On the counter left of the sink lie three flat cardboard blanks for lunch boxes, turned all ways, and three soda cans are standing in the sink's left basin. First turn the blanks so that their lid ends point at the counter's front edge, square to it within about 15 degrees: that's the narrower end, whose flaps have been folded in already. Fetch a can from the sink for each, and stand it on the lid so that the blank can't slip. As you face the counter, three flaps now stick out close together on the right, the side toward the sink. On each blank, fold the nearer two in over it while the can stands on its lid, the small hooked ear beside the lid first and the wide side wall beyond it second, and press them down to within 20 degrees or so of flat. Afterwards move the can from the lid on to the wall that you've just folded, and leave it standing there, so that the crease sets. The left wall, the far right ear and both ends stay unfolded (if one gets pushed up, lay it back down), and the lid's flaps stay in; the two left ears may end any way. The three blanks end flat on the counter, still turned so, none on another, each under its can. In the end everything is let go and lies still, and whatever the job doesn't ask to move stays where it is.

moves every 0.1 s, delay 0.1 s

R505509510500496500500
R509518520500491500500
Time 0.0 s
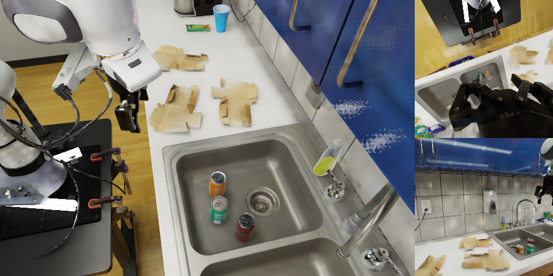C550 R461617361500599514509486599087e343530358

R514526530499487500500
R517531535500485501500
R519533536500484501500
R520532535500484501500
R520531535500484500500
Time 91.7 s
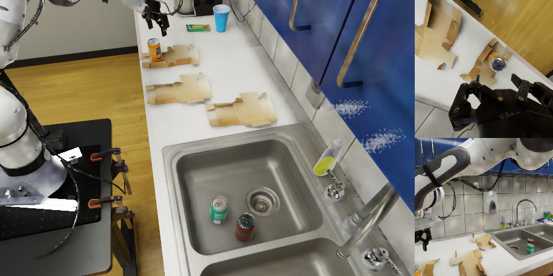C550 R444663536505600506426500567087e400562425

hold
hold
hold
hold
hold
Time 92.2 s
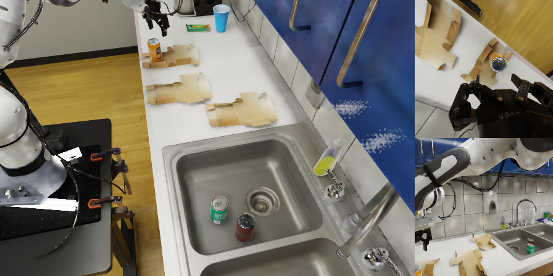C550 R444663536505600506427500568087e400562425

hold
R492501499499500501500
R485501497498500502500
R478501494498500502500
R474501491497500503500
R480506491498500503500
R487511492498500503500
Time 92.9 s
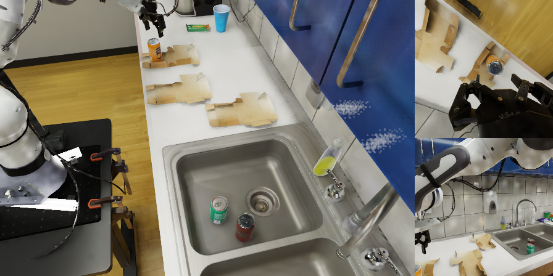C550 R440664536505600504427501568087e399561425

R493519494
R496523497
R498524500
R499521502
R500519503
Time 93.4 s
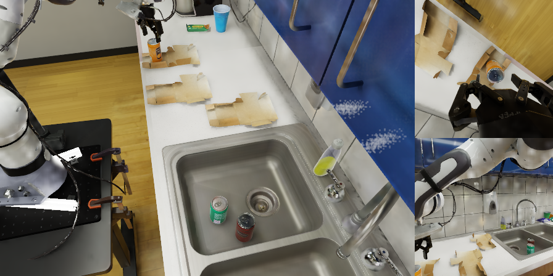C550 R437670533504600502427501568087e399562426

R500516503
R500515503
R500514503
R501512503
R501512503
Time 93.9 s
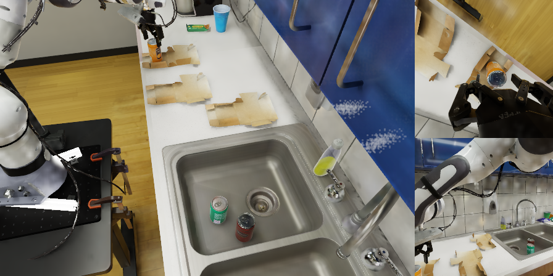C550 R437675533503600502427501568087e399564427

R501512503
R500510504
R500508504
R500506504
R500505504
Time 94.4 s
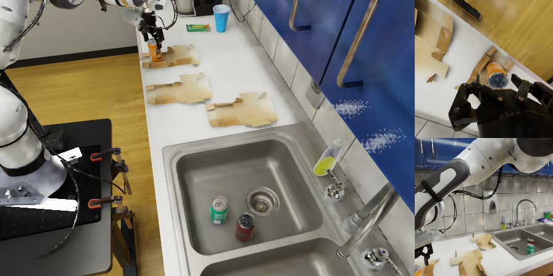C550 R437677533503600502427500568087e400565427

R500505504
R501504504
R501503503
R501501503
R501500503
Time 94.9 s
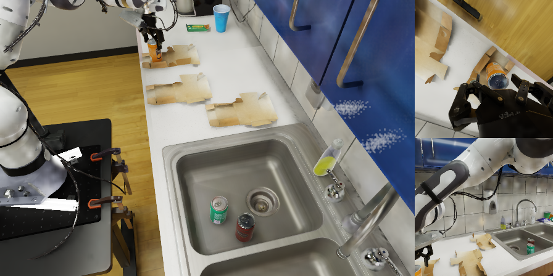C550 R437678533503600503427500568087e400565428

R500499502
hold
hold
hold
hold
R499500499500500500460
